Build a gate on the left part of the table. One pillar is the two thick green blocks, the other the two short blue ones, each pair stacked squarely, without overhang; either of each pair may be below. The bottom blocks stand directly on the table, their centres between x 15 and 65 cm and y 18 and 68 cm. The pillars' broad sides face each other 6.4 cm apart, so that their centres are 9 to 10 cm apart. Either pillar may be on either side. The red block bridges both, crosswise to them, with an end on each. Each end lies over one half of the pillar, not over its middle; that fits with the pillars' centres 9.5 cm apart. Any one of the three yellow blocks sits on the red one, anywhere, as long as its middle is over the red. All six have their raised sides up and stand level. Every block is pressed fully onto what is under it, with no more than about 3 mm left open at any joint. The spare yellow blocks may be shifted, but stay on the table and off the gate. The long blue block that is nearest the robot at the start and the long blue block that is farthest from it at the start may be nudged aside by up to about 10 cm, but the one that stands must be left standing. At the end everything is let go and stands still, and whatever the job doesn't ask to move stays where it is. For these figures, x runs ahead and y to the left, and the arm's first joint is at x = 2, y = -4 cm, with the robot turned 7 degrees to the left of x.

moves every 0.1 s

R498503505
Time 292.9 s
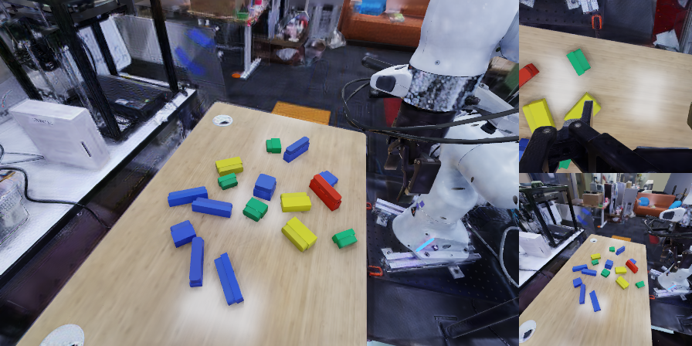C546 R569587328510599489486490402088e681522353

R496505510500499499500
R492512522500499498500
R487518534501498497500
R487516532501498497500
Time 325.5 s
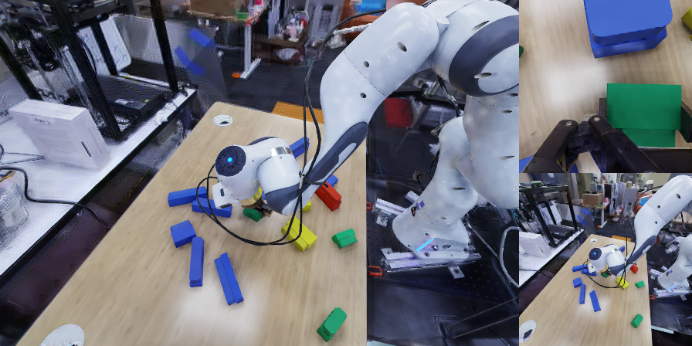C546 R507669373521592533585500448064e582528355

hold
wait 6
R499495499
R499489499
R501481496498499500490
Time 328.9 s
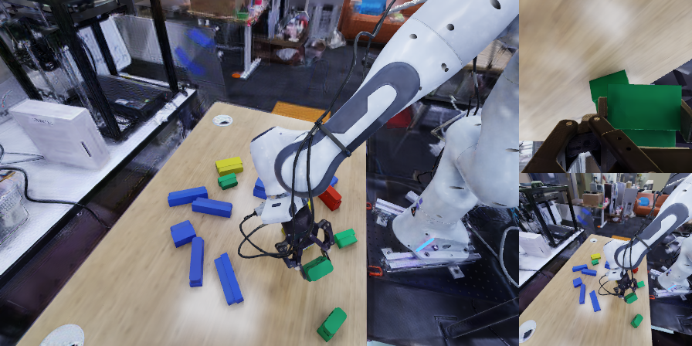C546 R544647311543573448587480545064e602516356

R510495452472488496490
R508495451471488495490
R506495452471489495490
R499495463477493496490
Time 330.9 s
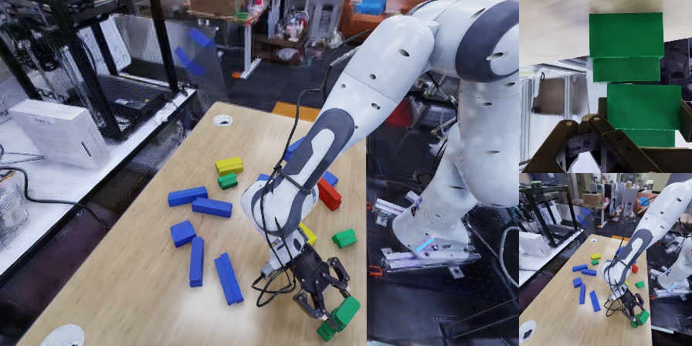C546 R556651289564541434573496568064e581529360

R487499493495501502490e491510514
R488499493495501502490
R489500495495501501490
R490500496496500501490
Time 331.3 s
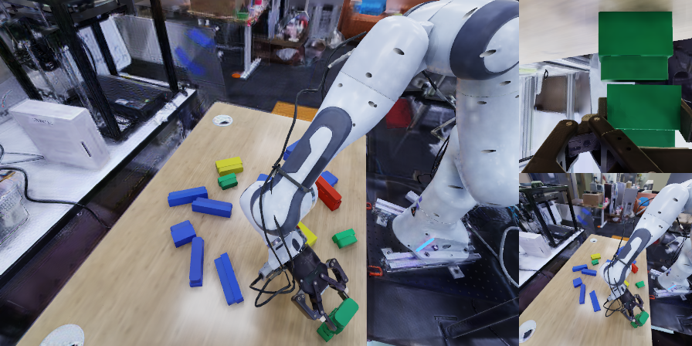C546 R554651288563540433574498568064e580530363

R493501497497500501490
R496501497
R499500498
hold
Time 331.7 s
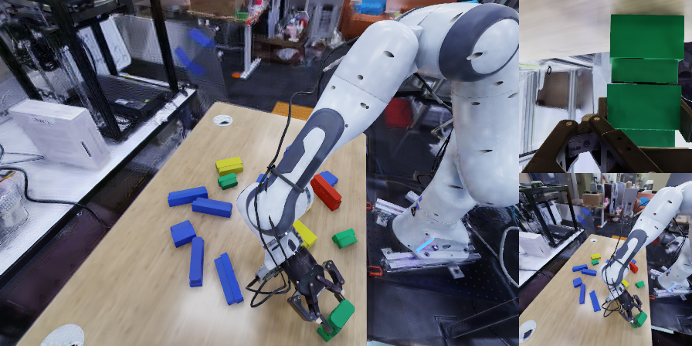C546 R553651287562538432574500568064e579532364

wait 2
R501499502
R501499502
R501499502
R501499502
R501499502
R501499502
R501499501
R501499501
R501499501
R502500501
R502500501
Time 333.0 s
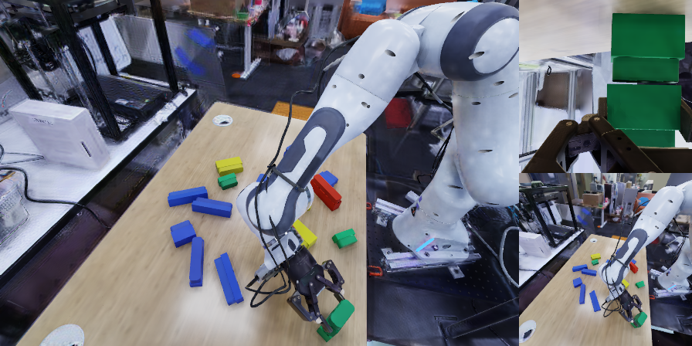C546 R552651287562539432574501568064e579532364

R502500501
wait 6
R500501499
R500502499
R500502499
R500503500
R500503500
R500503499e497504506
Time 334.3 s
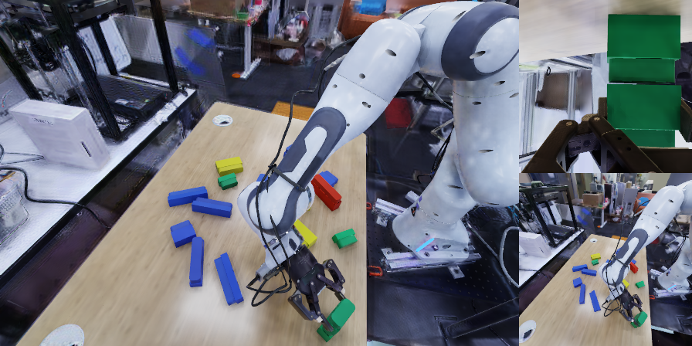C546 R553651287562539432574500568064e579531364

R500503499e497504506
R500502499
R500501498
R499501498
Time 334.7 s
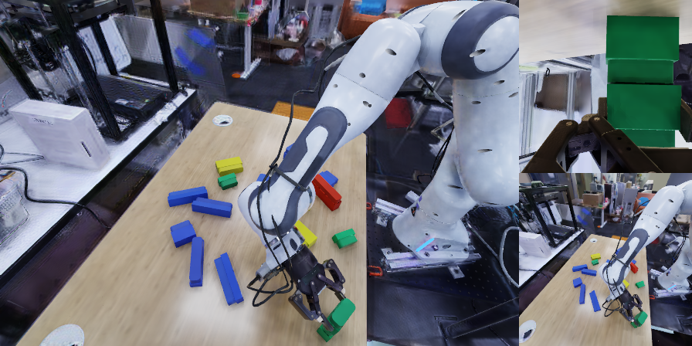C546 R553652288562539432573501568064e579531365

R499501498
R499502498
R499502498
R499501499
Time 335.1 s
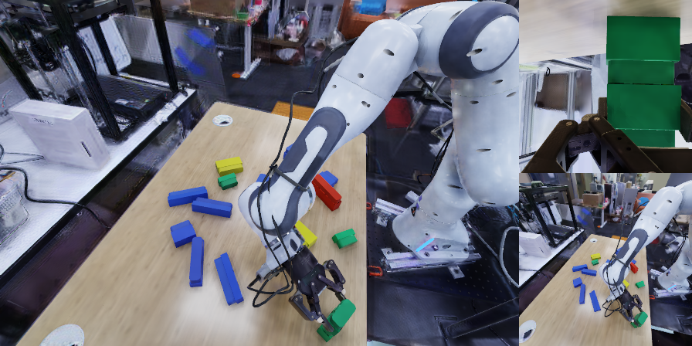C546 R554652287562539432574500568064e579532365

hold
R498499500
R497499500
R498499499
R498499499
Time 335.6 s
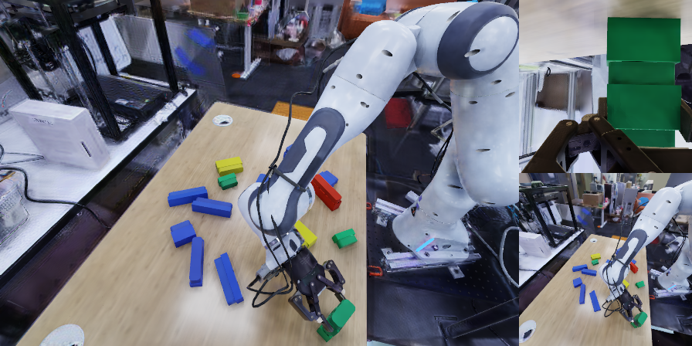C546 R553652287562539432574500568064e579532366

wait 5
R500501500499501499490
R500501501
R500502501
R499502501
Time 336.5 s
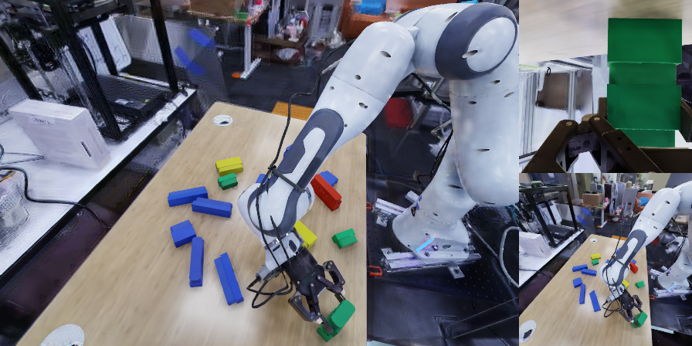C546 R553652287562538432574500567064e578533366

R499502501
R499502501
R499503501e498504509
R499504501e498504510
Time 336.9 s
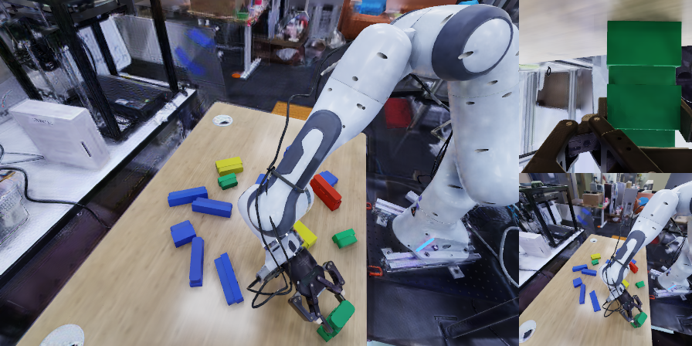C546 R553653287562537431574500567064e578533366

R498506501
R499509500
R499508500
R499509499
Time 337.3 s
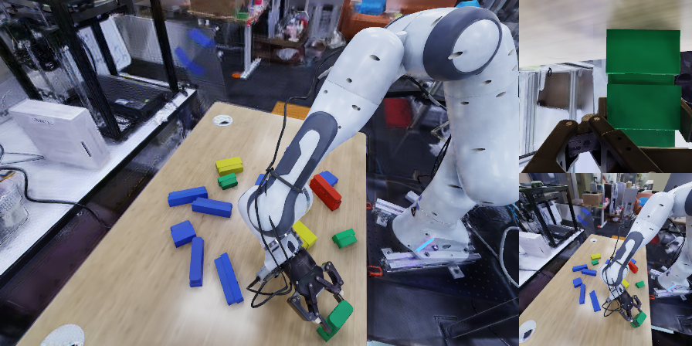C546 R553655287562537431574500567064e576535369

R499509499
R499509499e496508510
R500510499e495509512
R499512499
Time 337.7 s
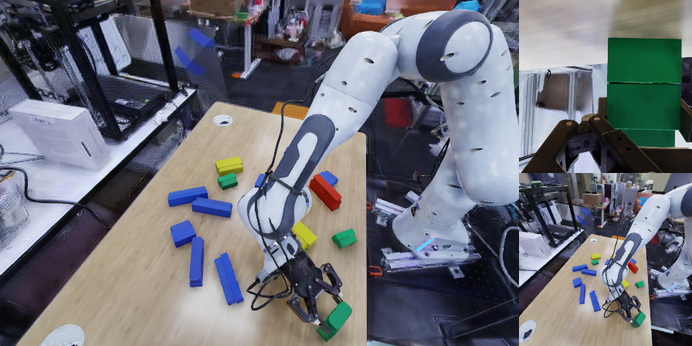C546 R553657287563537431574500567064e575537370

R499511500
R500513500
R500500500500500500490
hold
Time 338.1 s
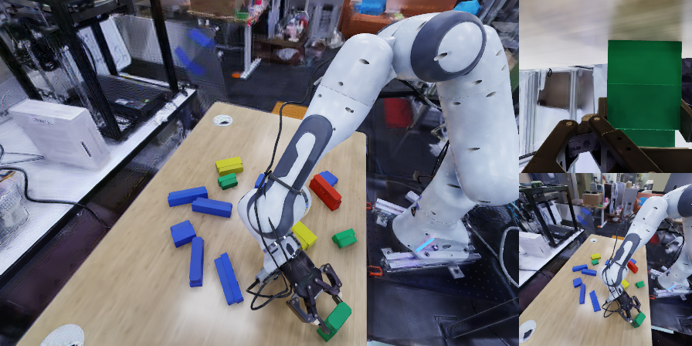C546 R553657287562536431574500567064e574538372

hold
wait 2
R501500500500500500520
R500500500500500500520
R500500500500500500520
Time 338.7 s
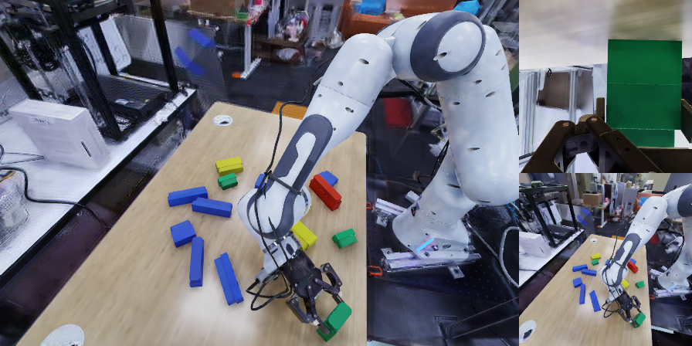C546 R553657287563536431574500567074e574538372

R500500500500500500516
hold
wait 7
R498495502
R496490504
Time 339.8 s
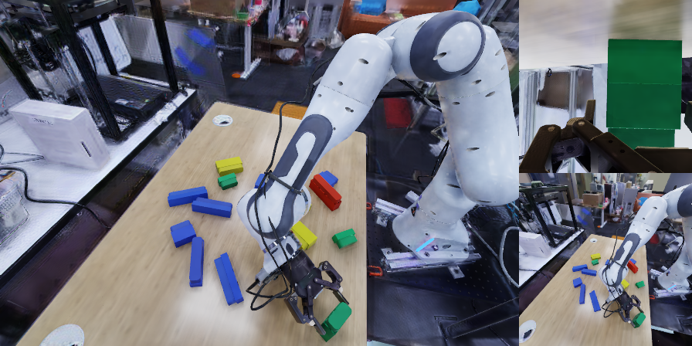C546 R553657287562536431574500567083e575538372

R487481512501501501500
R479472520502501502500
R470471527504501503500
R465473530506501504500
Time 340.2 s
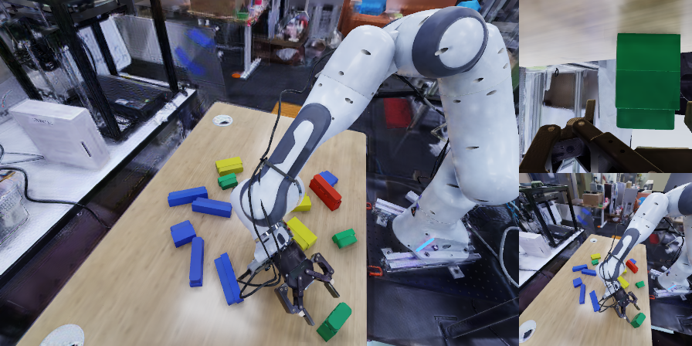C546 R545652292560539430576500565083e576537374

R464477530507501505500
R477483522506500503500
R477488521506500503500
R474491523507500503500e503496499
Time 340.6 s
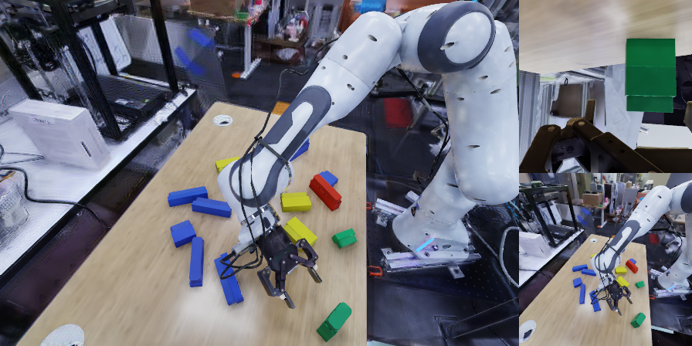C546 R536649297557545431577500564083e578535374

R468492526508500504500e501499499
R475492521505500503500
R472493521505500503500
R471496522505500503500
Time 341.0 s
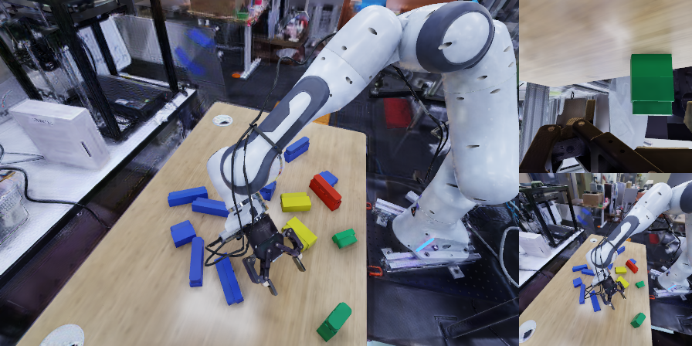C546 R526648305553554434578499562083e578535375

R465498524507501504500
R473498517505500502500
R471500517505500502500
R469502517506500503500
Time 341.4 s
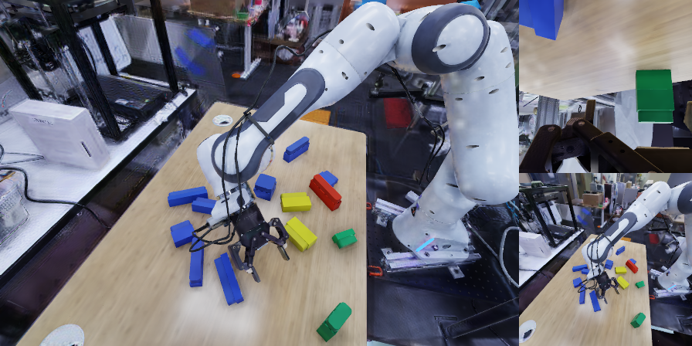C546 R516648311549560437580499560083e577536376

R463503520507500504500
R472502514505500502500
R470503514505500503500
R468504516506500503500
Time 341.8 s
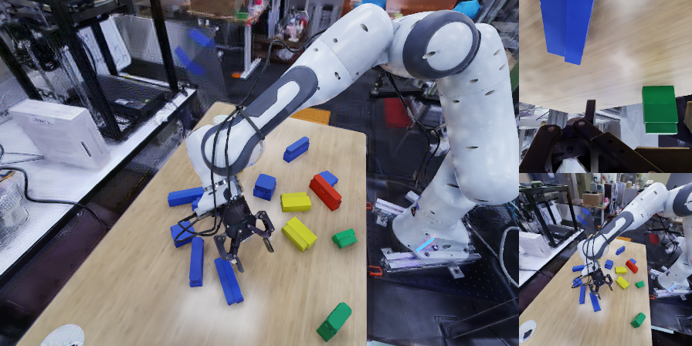C546 R506649317545566440581499559083e575538376

R462505520508501504500
R470504514506501503500
R468504514506501503500
R466505516507501504500
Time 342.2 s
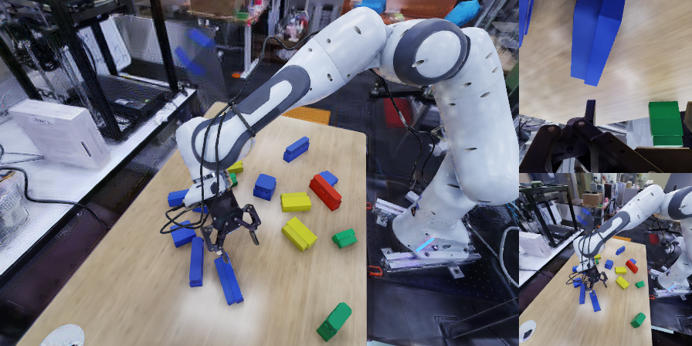C546 R497650323540572443583498556083e573542376

R460506519508501504500
R468505514506500503500
R466505514506500504500
R465506515507500504500
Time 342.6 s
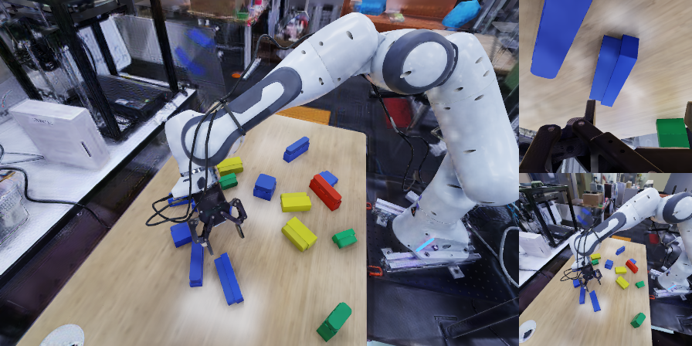C546 R487652329536577447584499554083e570546375

R460506519508501504500
R469504513506501503500
R467505513506501503500
R466505515507500504500
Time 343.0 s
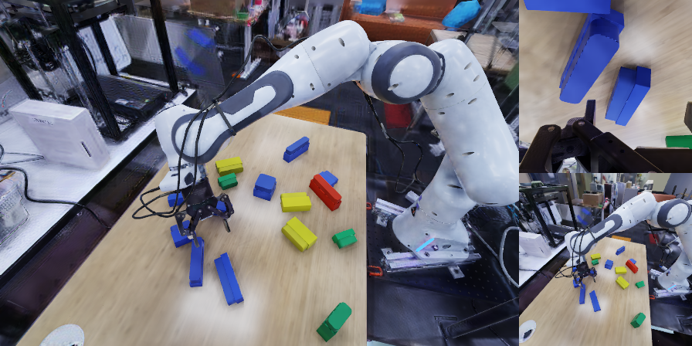C546 R477654334530582451586499552083e566551374

R460506519509501504500
R469504513507500503500
R468504513507500503500
R468505513507500503500
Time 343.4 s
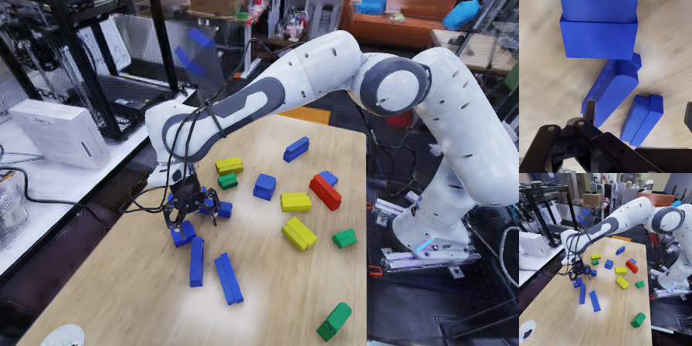C546 R468655339525586456587500550083e564556373

R467504515507500503500
R474503510506499502500
R477503508505499501500
R480503506505499501500
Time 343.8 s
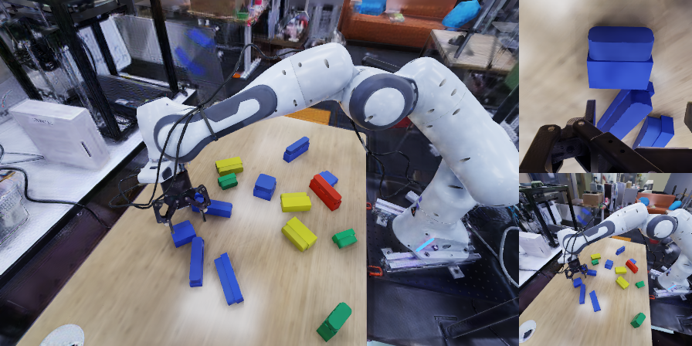C546 R459657345521589460588501547083e560562372

R482502505505499501500
R485501503504498501500
R489502501504498500500
R491502499504498500500
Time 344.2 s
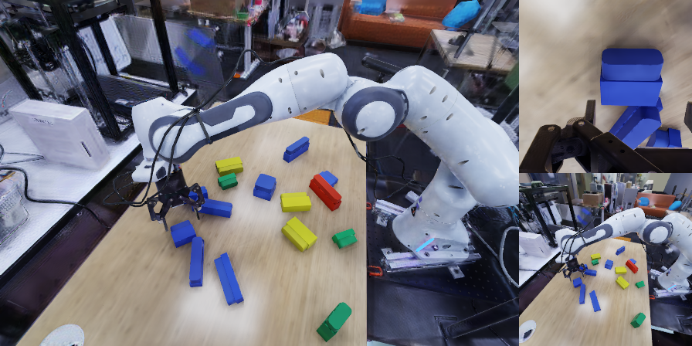C546 R453659348518591463589501546083e558569371

R493503499503498500500
R496504496503497500500
R499504495502497499500
R501503494502497499500
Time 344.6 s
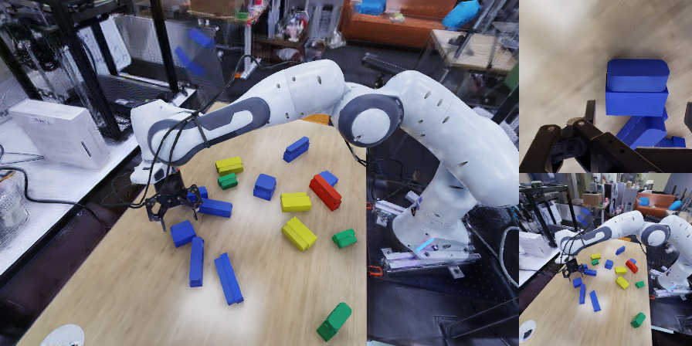C546 R452661348517591463589501546083e557572370

R502502494502497499500
R502500494502497499500
R501498494502497499500
R501497494502497499500
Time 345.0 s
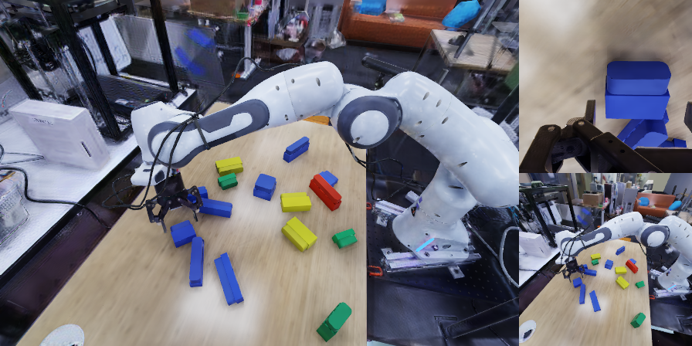C546 R452662348517591463589501546083e557573370

R501497494502497499500
R502497495502497499500
R502497495502497499500
R502497495502497499500
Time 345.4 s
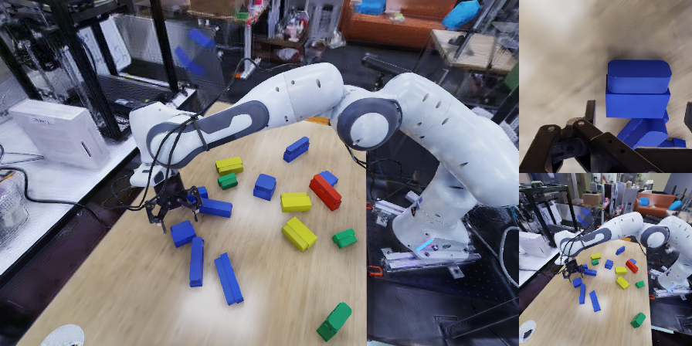C546 R452662347518592465588500547083e557573369

R501498496
R501499498
hold
R500501502
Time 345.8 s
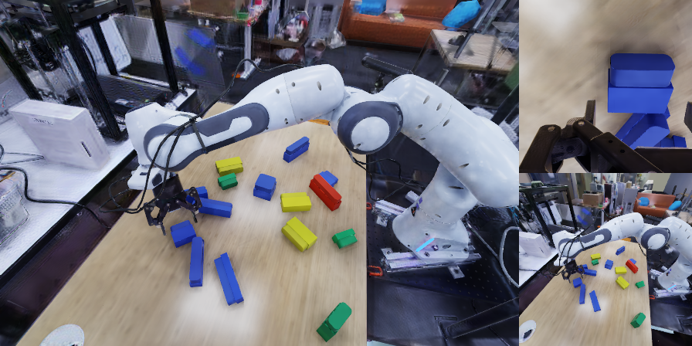C546 R452661346519592466588499548083e557573367

R500501502
hold
hold
hold
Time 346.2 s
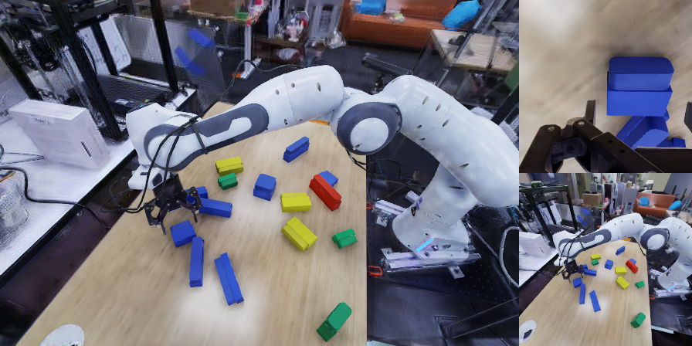C546 R452662347519592466588499548083e556574367

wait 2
R499503498
R497507496498500501500
R498512495
R498515495
R497514494
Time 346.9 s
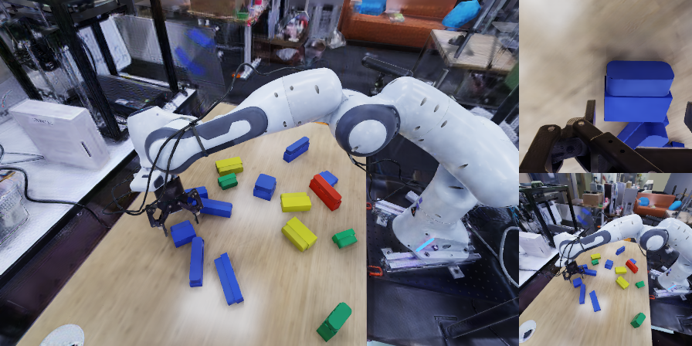C546 R453664347520592466588498548083e556575368

R496510494
R495509494
R496508494
R496506494
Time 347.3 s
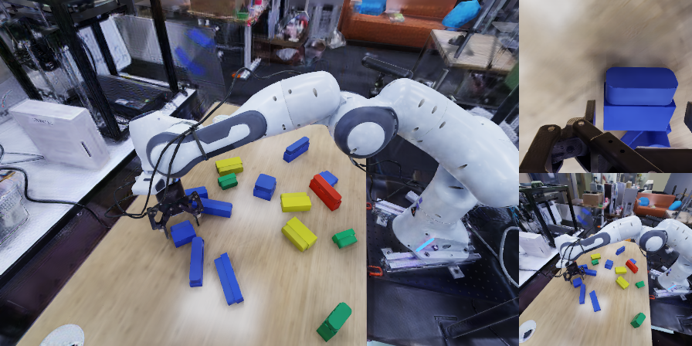C546 R453667347520592466588499548083e556577368

R498506494
R500506494
R501505494
R502505494
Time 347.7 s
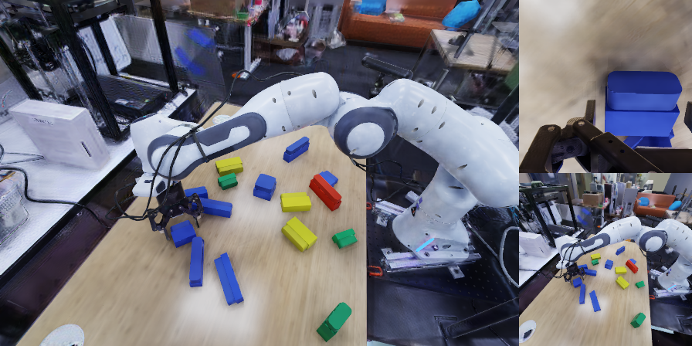C546 R453668346520592466588499548083e556577368

R502503494499500501483
R501501495499500501483
R501499495499500501483
R501499495
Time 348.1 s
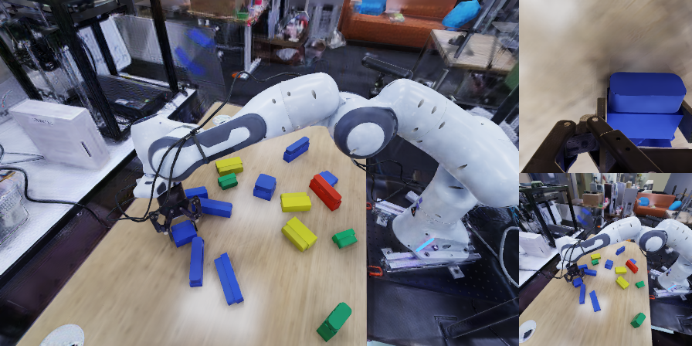C546 R453669346520592466587499548066e556577368

R501499495
R501499496
R501498498
R502497500
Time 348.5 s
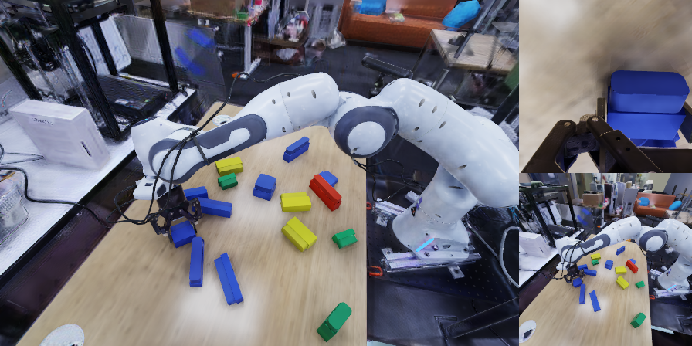C546 R453670345519592465587500548066e556576367

R502497500
R501498500
hold
R500500499499501500460
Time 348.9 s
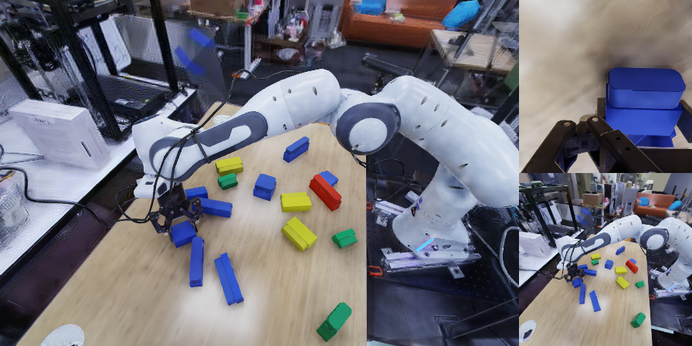C546 R453669345519592465588500548066e556575368

R499501499500500500460
R499501500500500500460
R500500500500500500460
R500500500500500500460
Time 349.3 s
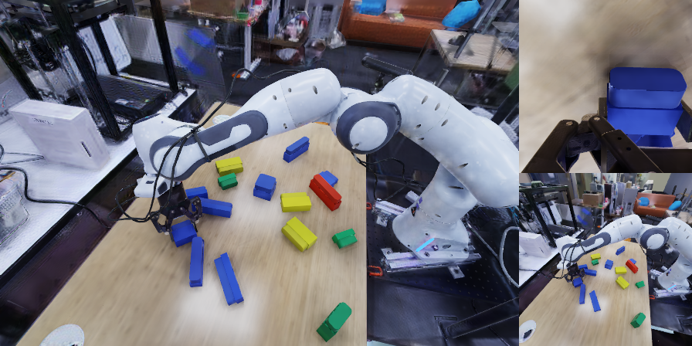C546 R454668345519592465588500548063e557574368

R500500500500500500460
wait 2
R499493500
R499486500
R501471500501501499490
R504459499501502498490
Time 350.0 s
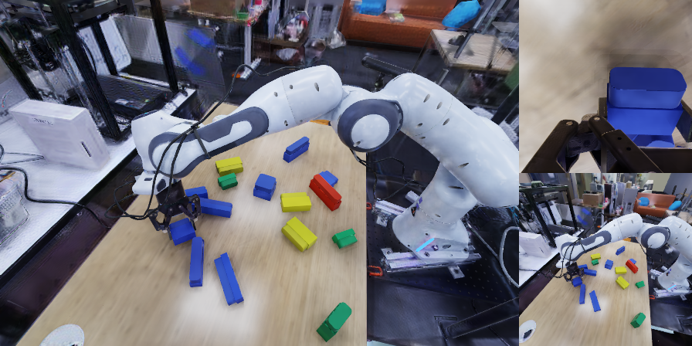C546 R453664345518592465588501548063e557572368

R511450497503507495490
R517447495505511493490
R524453492508516490490
R530460491510520488490
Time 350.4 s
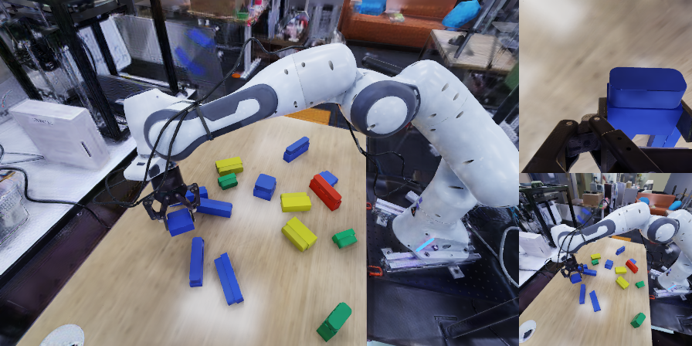C546 R455649343518592466592496539063e560561367

R533471490512522486490
R534479491513523486490
R533486491513523486490
R531490491513523486490
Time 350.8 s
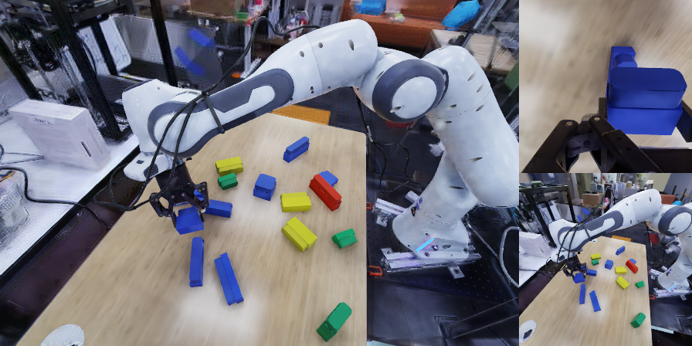C546 R463643340523593471597481516063e565551365

R530493491512524486490
R529494492512524486490
R528495492512524486490
R528496492512523486490
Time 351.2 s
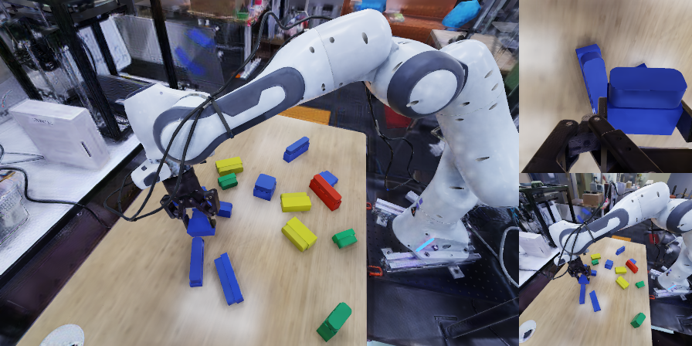C546 R472642336529592475594468491063e567545362

R527497491512523486490
R527498490513523487490
R526499490513523487490
R526499489512523486490
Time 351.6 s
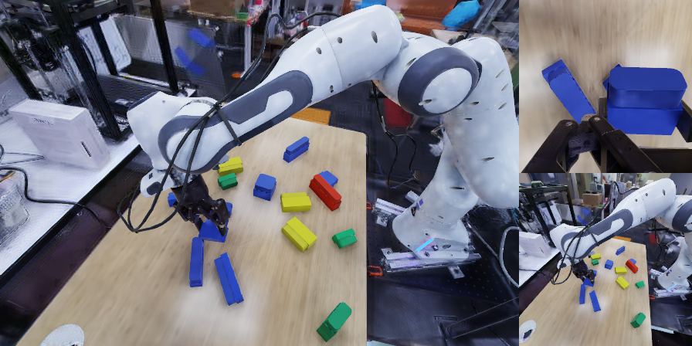C546 R480643333536591477585458467063e569543359

R526499489512524486490
R525500490512524486490
R525501490512523486490
R525502490511523486490
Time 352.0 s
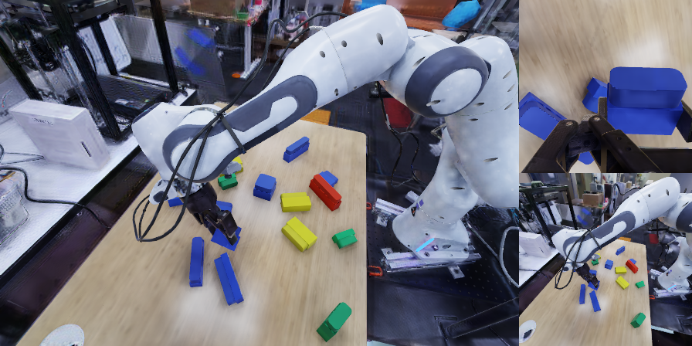C546 R488644329543587476568452444063e570541357

R525502489511522486490
R525502489511522485490
R525502489512522485490
R524502488512522485490
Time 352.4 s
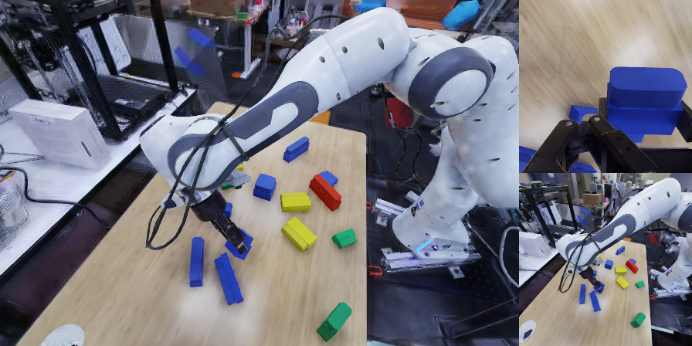C546 R496646326550582473546449427063e571541356

R524502488511522485490
R524502488511522485490
R524502488511522484490
R524502488511521484490
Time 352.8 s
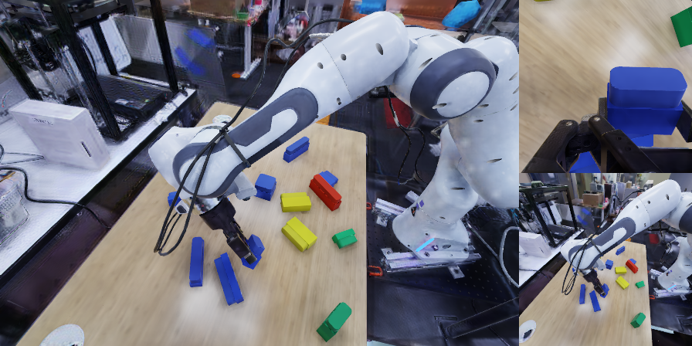C546 R503649322556577468520450415063e571540355

R524502488511521484490
R524503488510521484490
R525503488510521483490
R525503488510520483490
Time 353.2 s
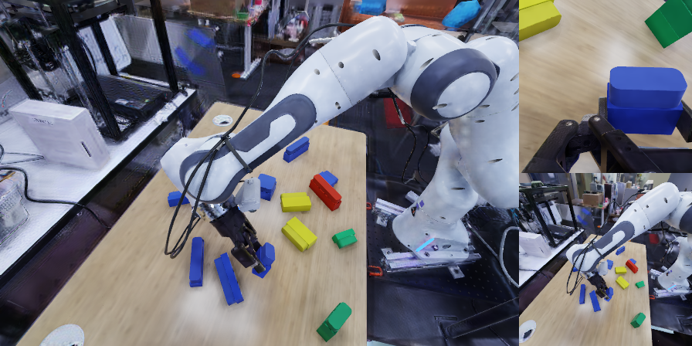C546 R511651318561569461493456410063e571540355

R525503488510520482490
R524503487509520482490
R524503487509520482490
R524504487509519482490
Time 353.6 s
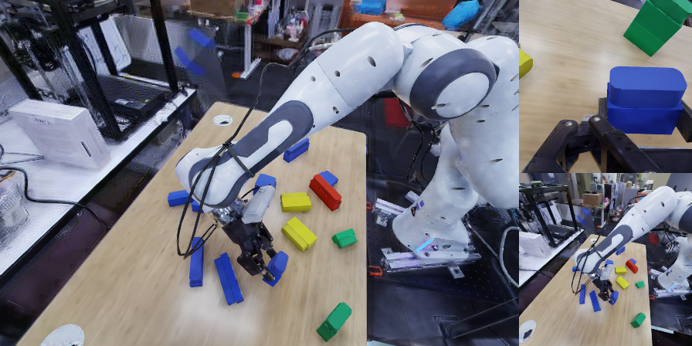C546 R519654314564561452467466412063e571540355

R525504487508519481490
R524505487508519481490
R524506487508519481490
R523508487507518480490
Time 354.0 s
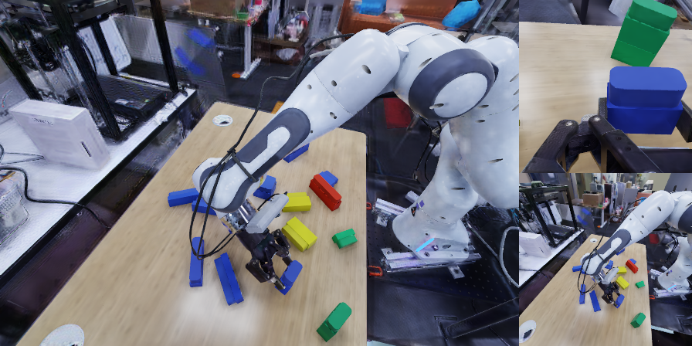C546 R528657310564551443445479419063e571540355

R521509487507517481490
R518511488506516483490
R511509492505511488490
R506511494504509490490
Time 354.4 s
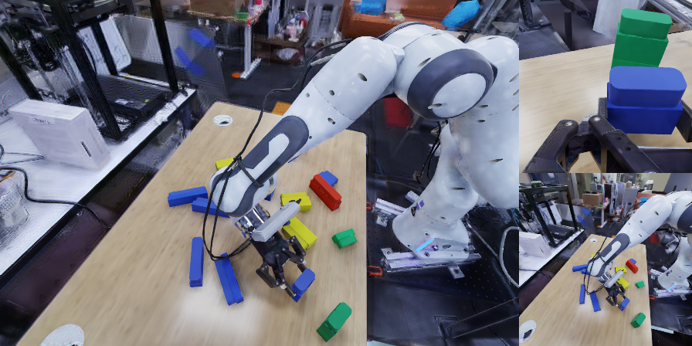C546 R536659307563542435431492428063e571540356

R502511494504508492490
R498510495504506494490
R496511497503504495490
R494512498503503496490
